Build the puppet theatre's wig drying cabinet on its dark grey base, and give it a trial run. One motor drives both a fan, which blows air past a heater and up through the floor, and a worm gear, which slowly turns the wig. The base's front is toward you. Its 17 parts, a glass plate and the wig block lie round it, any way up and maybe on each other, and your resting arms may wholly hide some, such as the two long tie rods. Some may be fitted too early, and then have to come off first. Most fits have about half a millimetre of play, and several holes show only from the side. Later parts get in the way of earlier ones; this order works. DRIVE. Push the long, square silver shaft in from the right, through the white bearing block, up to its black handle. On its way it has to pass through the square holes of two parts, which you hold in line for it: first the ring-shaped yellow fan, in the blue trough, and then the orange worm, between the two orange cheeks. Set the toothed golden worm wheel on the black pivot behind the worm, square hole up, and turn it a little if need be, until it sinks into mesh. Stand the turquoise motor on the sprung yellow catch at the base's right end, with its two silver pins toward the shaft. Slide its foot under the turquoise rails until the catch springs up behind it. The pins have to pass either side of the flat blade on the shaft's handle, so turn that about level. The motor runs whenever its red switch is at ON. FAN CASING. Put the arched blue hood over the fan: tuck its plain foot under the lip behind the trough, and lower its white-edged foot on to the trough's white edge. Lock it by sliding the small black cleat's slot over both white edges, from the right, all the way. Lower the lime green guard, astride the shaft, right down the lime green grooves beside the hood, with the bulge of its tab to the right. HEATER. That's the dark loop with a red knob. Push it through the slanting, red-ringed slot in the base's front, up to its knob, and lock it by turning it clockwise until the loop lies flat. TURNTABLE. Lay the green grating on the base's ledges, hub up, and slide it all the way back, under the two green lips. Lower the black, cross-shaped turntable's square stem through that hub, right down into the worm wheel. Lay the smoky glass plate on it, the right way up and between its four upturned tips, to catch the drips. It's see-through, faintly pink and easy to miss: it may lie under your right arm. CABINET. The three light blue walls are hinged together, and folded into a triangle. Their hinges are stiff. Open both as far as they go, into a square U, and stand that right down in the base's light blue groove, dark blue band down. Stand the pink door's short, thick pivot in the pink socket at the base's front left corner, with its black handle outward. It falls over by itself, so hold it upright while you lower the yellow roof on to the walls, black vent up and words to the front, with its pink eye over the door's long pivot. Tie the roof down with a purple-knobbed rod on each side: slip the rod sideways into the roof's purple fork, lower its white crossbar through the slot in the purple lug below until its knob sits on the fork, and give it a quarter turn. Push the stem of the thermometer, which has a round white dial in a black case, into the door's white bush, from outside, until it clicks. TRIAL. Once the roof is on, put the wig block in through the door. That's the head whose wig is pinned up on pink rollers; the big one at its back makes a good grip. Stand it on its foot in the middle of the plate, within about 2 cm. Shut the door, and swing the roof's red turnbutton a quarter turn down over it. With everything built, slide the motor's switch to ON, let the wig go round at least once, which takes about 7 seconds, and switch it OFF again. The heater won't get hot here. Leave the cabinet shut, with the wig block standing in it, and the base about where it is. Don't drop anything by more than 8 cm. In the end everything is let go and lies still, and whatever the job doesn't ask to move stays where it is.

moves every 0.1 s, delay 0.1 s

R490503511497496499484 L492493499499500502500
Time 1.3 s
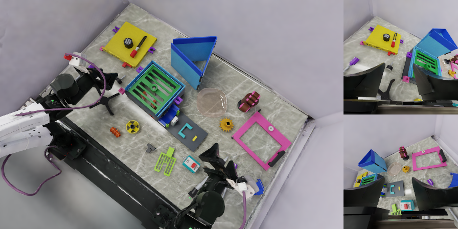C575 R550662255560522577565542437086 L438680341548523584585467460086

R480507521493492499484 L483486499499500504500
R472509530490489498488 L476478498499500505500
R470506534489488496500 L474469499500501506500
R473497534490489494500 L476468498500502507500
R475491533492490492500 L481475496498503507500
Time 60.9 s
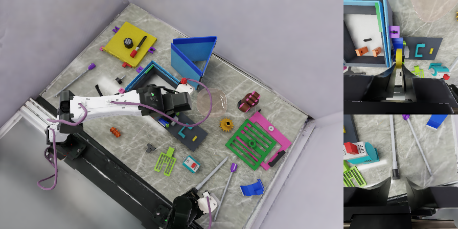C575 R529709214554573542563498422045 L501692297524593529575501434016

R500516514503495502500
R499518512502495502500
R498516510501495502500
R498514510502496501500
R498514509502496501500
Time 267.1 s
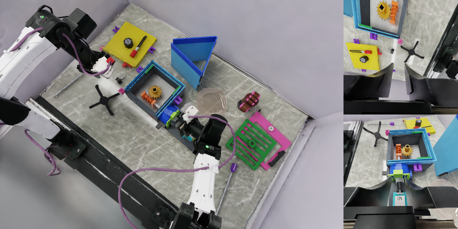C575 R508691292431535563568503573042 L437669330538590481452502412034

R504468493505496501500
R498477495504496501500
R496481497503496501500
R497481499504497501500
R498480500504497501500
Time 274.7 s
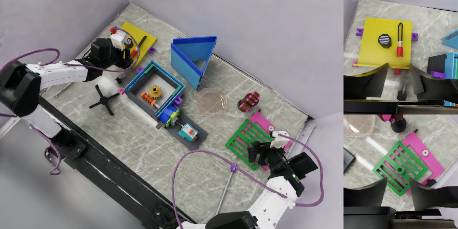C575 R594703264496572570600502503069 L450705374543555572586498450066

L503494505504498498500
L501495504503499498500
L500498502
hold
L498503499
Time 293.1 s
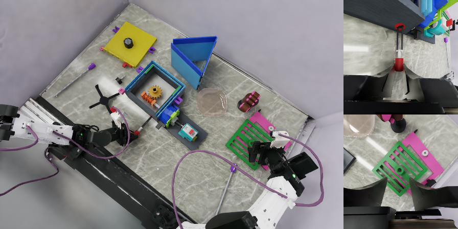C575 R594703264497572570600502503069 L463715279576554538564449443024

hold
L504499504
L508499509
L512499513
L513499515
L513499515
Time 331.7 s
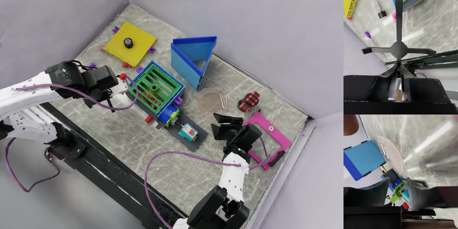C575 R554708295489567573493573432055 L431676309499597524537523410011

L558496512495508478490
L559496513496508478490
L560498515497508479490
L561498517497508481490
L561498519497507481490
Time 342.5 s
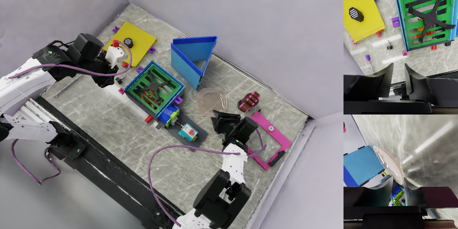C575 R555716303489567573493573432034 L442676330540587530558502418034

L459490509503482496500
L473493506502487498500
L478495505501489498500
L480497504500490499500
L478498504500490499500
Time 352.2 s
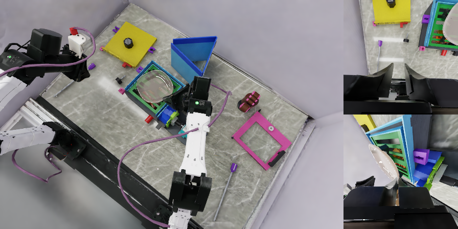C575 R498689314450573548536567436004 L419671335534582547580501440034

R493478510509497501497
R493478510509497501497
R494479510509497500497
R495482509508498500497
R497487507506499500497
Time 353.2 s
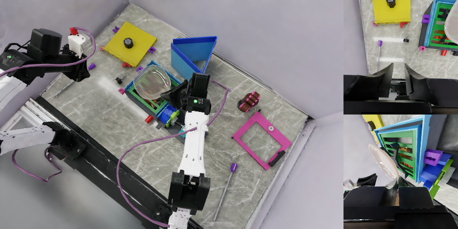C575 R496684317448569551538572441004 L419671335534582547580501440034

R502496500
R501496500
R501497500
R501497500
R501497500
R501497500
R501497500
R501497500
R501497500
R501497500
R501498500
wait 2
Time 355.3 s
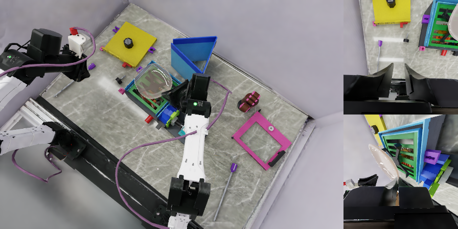C575 R497683316453569555538572442004 L419671335534582547580501440034

R498522498498502498497
R497523498498501498497
R497523497497501498497
R497521498
R496519498
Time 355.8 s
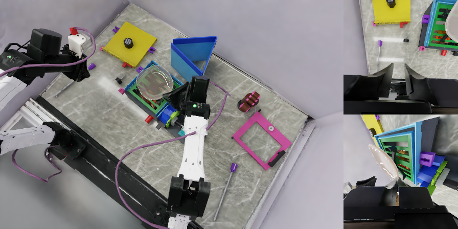C575 R498686316455570555538571441004 L419671335534582547580501440034

R496519497497500499497
R496518496497500499497
R495518496497500499497
R495518496496500499497
R496518495496500499497
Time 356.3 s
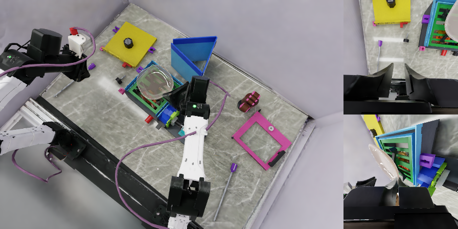C575 R498686317455570556538572442004 L419671335534582547580501440034

R496515496497500500497
R498512497
R500508499
R501503501
R501503501
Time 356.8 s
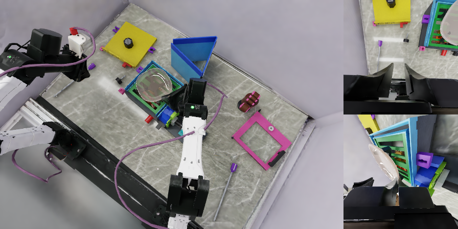C575 R496690316455571554539570440004 L419671335534582547580501440034

R500503500
R500503500
R500503500
R500503500
R500502500
R500502500
R500502500
R500502500
R500502500
R500502500
R500502500
R500502500
R500502500
hold
R499503499
R498503498
R498503498
R498503498
R498503497
R498503497
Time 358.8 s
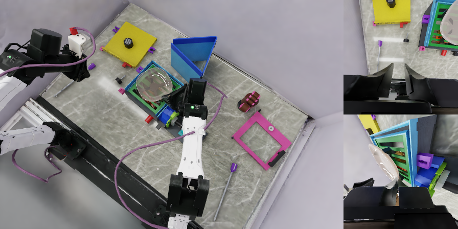C575 R496690316455570555538571440004 L419671335534582547580501440034

R498503497
R499502497
R499502497
R499502497
R500502497
R500502497
R500502497
R500502497
R500502497
R500502497
R500501497
R499501497
R499501497
R500501497
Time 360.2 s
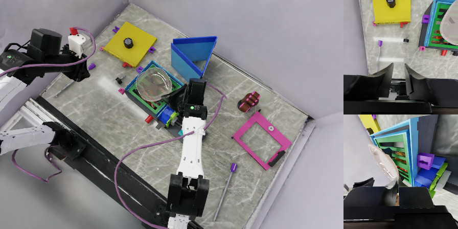C575 R496690316455570555538571441004 L419671335534582547580501440034

R500501497
R500501498
R500501498
R500501498
R500501498
R500501498
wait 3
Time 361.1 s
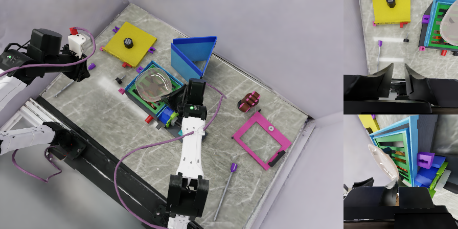C575 R496690316455570555538571441004 L419671335534582547580501440034

hold
R502502499499500499516
R502503500499501499516
R502502501500501499514
R503497507503501499500
R508488503504501500500
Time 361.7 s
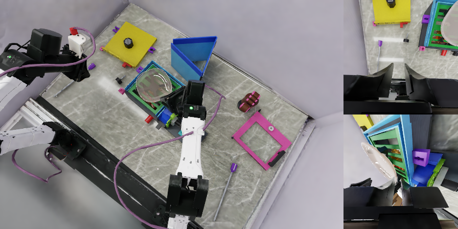C575 R495692313455573552539568438019 L419671335534582547580501440034

R512481498504501500500
R517465492504501499500
R522450489505502499500
R529439500509502492500
R536431515514502486500
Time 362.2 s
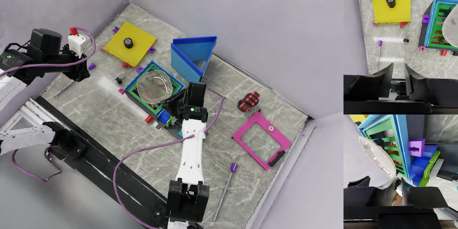C575 R496690309455575548540565435019 L419671335534582547580501440034

R538432530518501479500
R538441534518500475500
R538459534516500474500
R540475536513501473500
R541490537511502473500
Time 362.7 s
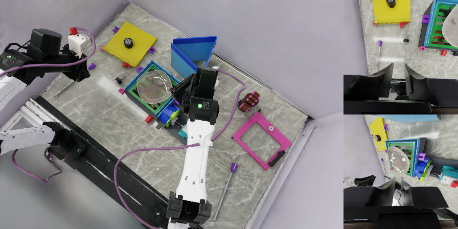C575 R507665314473576560557562447019 L419671335534582547580501440034

R541494539511502472500
R539493539513502471500
R537489541515501471500
R537488543517501471500
R538485548519500470500
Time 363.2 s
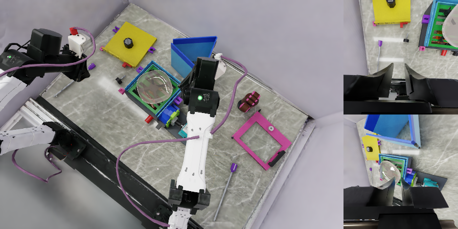C575 R518667321496578562575543450019 L419671335534582547580501440034

R540483552521500470500
R541480554523501470500
R540479555524501470500
R538478553524501471500
R531482545520501478500
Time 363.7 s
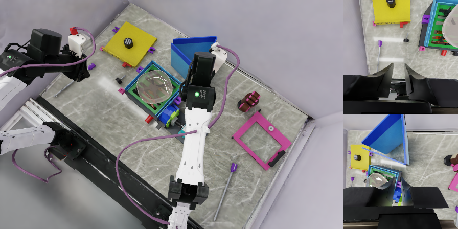C575 R529667330518569570588520458019 L419671335534582547580501440034

R527488540518501481500
R524492537517502485500
R521495534516502487500
R519491532516502489500
R516486530517502491500
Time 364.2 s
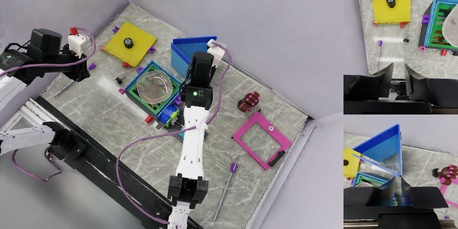C575 R535670335528560575592505461019 L419671335534582547580501440034

R515486529516502493500
R514489527515502493500
R514487527515502494500
R514490526515503494500
R513490525514503495500
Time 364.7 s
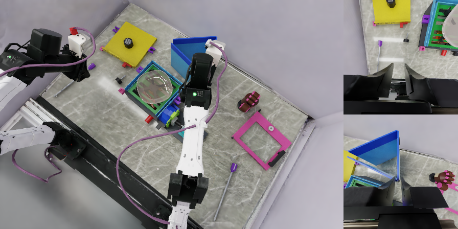C575 R537671338532555577593499463019 L419671335534582547580501440034

R511489523513503496500
R510488521512502498500
R508488520512502499500
R508488519512502499500
R508488519512503499500
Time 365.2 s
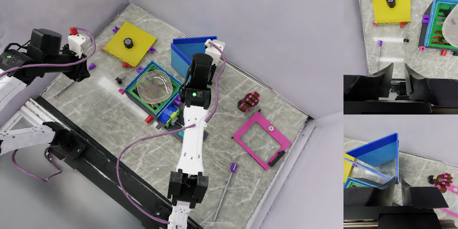C575 R539671340534552578593497463019 L419671335534582547580501440034

R507489517511502499500
R507488514510502500500
R505487511508502500500
R504486508507502500500
R503489505505501500500
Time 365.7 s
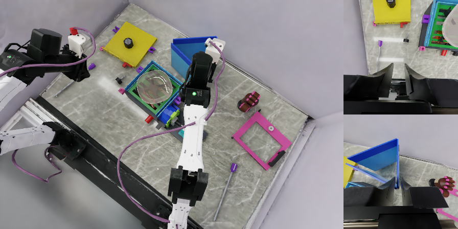C575 R540671343535547581592498461019 L419671335534582547580501440034

R503491503504501501500
R502494502
R500496501
R499497500
R499498500
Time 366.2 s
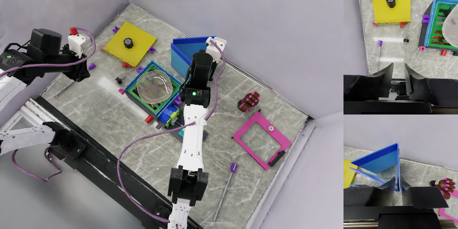C575 R540669345536544582592499461019 L419671335534582547580501440034

R499498500
R499498500
R499498500
R500498500
hold
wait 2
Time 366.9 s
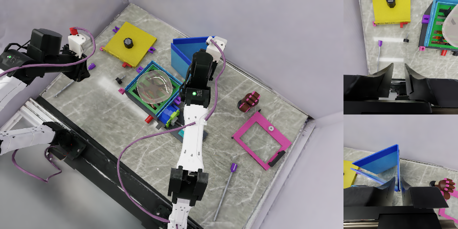C575 R540668345536543583592500460019 L419671335534582547580501440034

R499502499
R499502499
R499502499
R503506506
R507509514
R509513520
R509518519
R508518513
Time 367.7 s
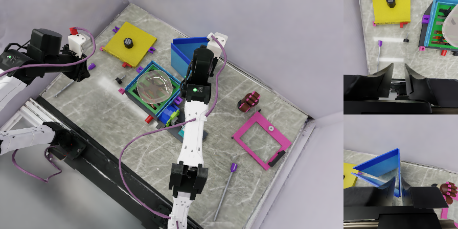C575 R541669350536542584592501461019 L419671335534582547580501440034

R506516508
R505512506
R504509505
R503507504
R503508504
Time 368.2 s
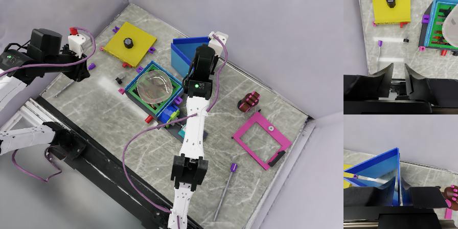C575 R543674353536543583592500460019 L419671335534582547580501440034

R503510504
R504510505
R504511504
R504509503
R503505501
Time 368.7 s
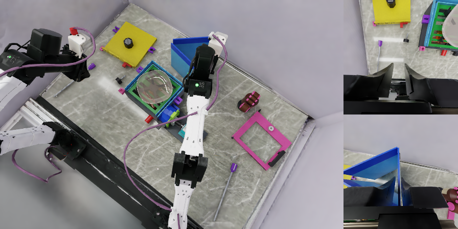C575 R543677355535544583592501460019 L419671335534582547580501440034

R502502501
R502501500
hold
R502501500
R502502500
R502501500
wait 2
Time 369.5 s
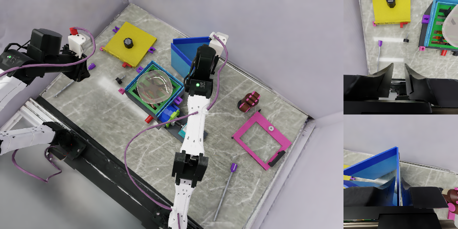C575 R544677355535544583592501460019 L419671335534582547580501440034

R500501500500499500481
R499501500500499500481
R500500500500500500489
hold
hold
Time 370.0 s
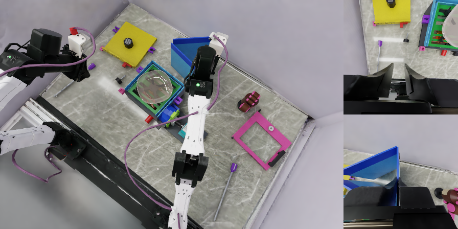C575 R544678355535544583592500461005 L419671335534582547580501440034

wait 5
R502494495
R503489490
R509488480500502500496
R513487469500504501496
R518486460499505500495
R521485458500506500495
R522484459501507500496
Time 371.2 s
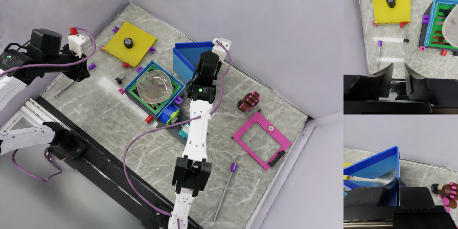C575 R547678348536546581591500459005 L419671335534582547580501440034

R521483459502507500495
R520484459503507499495
R519483460503507499495
R514483471504505499495
R513484475504505499495
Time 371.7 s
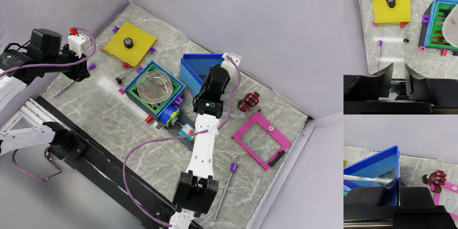C575 R554678333541548578589500454005 L419671335534582547580501440034

R512484477504505498495
R511484476504505498496
R510485479503504498495
R509485481503504498495
R507485484503504498495
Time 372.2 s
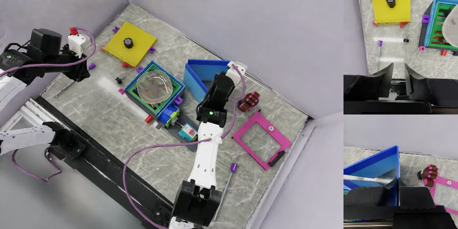C575 R557678326543547577587500451005 L419671335534582547580501440034

R507485484503503498495
R507485484503504498495
R508485484503504498495
R507485484503503498495
R507485486503503498495
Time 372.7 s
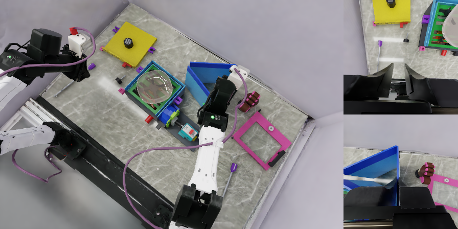C575 R559678323545547576586500449005 L419671335534582547580501440034

R505485488503503498495
R504485491504502498495
R502485493504502498495
R502485493503502498495
R502485494503502499495
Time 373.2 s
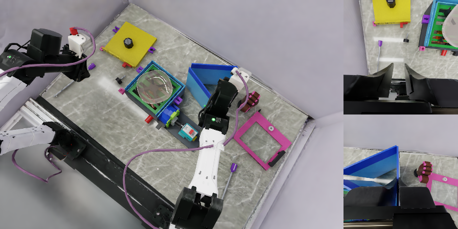C575 R560678321546547576586500448005 L419671335534582547580501440034

R502485494503502499495
R502486494503502499495
R502486496503502499495
R501487499503501499495
R500491501
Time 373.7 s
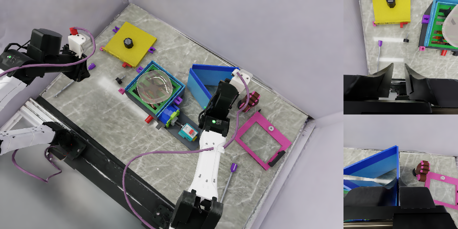C575 R561676319547546575585500447005 L419671335534582547580501440034

R499496502
R499499503
R499499503
R499499503
R500499502
R500499502
R500499502
R500499502
R500499502
R501499502
R500499502
R500499502
R500499502
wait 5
R500488498 L505499498497499493500
R500475495 L510498497494497486500
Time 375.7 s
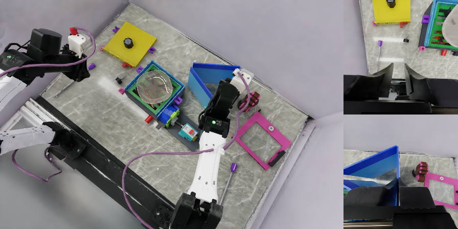C575 R561674319548545576585500447005 L419671335534582547580501440034

R500462492 L514497495491496480500
R499455488500500500495 L517496494490496477500
R498458485 L518498492491497480500
R498456484500500500495 L518499491491498481500
R498454486501500499495 L518500491491498481500
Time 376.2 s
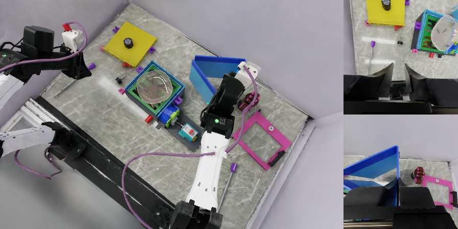C575 R561661320548541577584501446005 L422669335546578543582482445034

R498454487501499499495 L516499492491497480500
R497466488 L513499494493498484500
R497465488500499499495 L514498494493498484500
R497463488500499499495 L515497494493499483500
R497457489501499499495 L516498493492498482500
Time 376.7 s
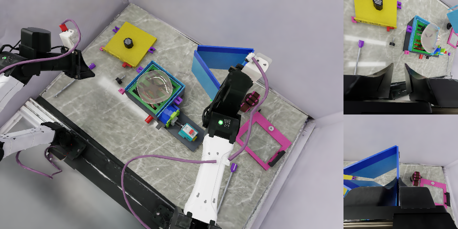C575 R562645319549536579584502446005 L426669333558572539579464450034

R497465490 L513498493493499485500
R494468490501499502495 L514497493493499484500
R491475490499498504495 L514496494492498483500
R488472490500498506495 L515497493491498481500
R478473491503496513495 L518496492490497477500
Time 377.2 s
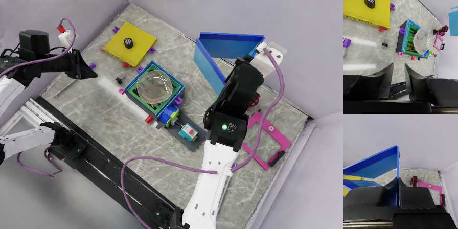C575 R561626317550528582584505447005 L429668332567564537573448457034

R469486493503495520495 L520494492489497474500
R462507494500493526495 L521492492489496472500
R457519494499492529495 L522489493489496471500
R452521494500491531495 L522487494489496470500
R448516492502490531495 L522486494489497469500
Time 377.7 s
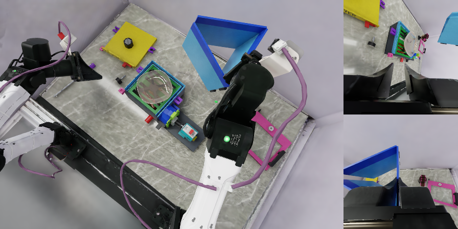C575 R555614315544527586583524450005 L434669330579551535561428468034

R446511488504490531495 L521484495489496469500
R447506486505490531495 L520483495490496469500
R447504487506491531495 L520481495490496469500
R448501490508491530495 L520480495491497469500
R448503492508491530495 L520479494492497470500
